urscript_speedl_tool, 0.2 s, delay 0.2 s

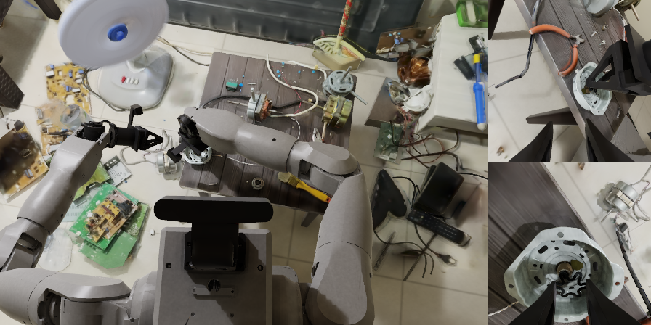R -134 1348 552, -1 100 -1, -69 0 73, 28. L -261 1307 567, 82 54 17, 54 -63 -56, 30. Camera 1384, 1 94 35, 100 -2 0

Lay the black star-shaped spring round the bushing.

speedl(in_tool([0.009, -0.015, 0.002, 0.00, 0.00, 0.00]), a=5) # right
rq_move(194) # right
speedl(in_tool([0.000, 0.000, 0.000, 0.00, 0.00, 0.00]), a=5) # left
rq_move(170) # left
